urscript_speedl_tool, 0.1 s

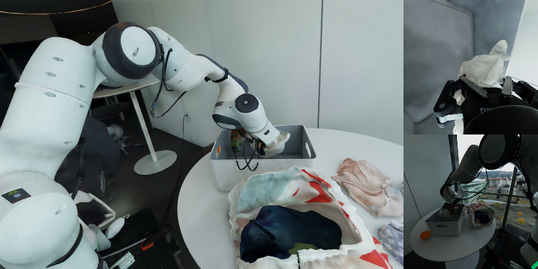R 195 436 796, 26 76 60, 26 -65 71, 87. Camera 556, -8 40 92, 98 20 0

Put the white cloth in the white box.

speedl(in_tool([0.000, 0.000, 0.000, 0.00, 0.00, 0.00]), a=5)
rq_move(0)
